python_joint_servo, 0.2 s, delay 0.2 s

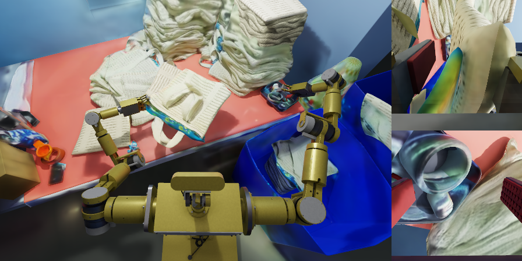R joints 5 73 -78 -1 21 -74 -4, 727 -526 129, 46 43 -78, 14 83 54, 82. L joints -131 -94 68 -96 -64 98 -39, 614 249 221, 43 -89 -13, 4 -13 99, 39. Camera -113 -5 1192, 47 2 -88, 1 -100 -2
right.servo_j([0.087, 1.271, -1.365, -0.022, 0.368, -1.297, -0.076])
right.gripper.move(0.082)
left.servo_j([-2.279, -1.646, 1.193, -1.668, -1.115, 1.706, -0.683])
left.gripper.move(0.039)

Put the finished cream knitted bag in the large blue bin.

right.servo_j([0.303, 1.186, -1.305, -0.412, 0.400, -1.237, 0.167])
right.gripper.move(0.083)
left.gripper.move(0.000)
